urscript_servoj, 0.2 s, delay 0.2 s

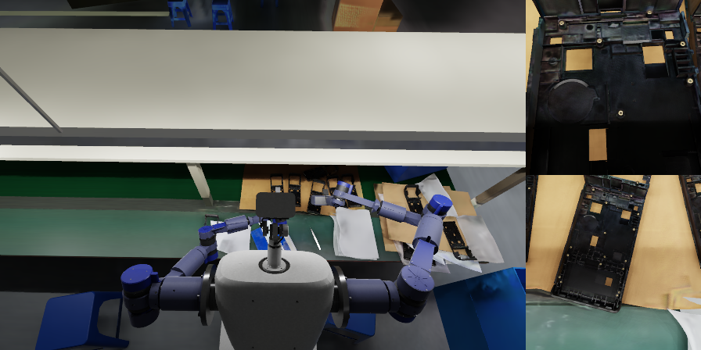R joints 21 54 6 -103 42 75 72, 520 -287 145, 47 0 -88, -1 -100 0, 81. L joints -6 110 -7 -50 -12 69 -80, 579 -48 76, 61 -4 -79, -1 -100 4, 75. Camera -94 32 1398, 52 0 -85, 1 -100 0
servoj([0.3598, 0.9402, 0.0984, -1.7916, 0.7291, 1.3051, 1.2480]) # right
rq_move(3) # right
servoj([-0.1097, 1.9168, -0.1298, -0.8720, -0.2027, 1.2107, -1.3949]) # left
rq_move(22) # left

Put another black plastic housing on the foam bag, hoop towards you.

rq_move(0) # right
servoj([-0.0177, 1.6918, -0.3490, -1.2336, -0.2193, 1.1821, -1.1318]) # left
rq_move(149) # left
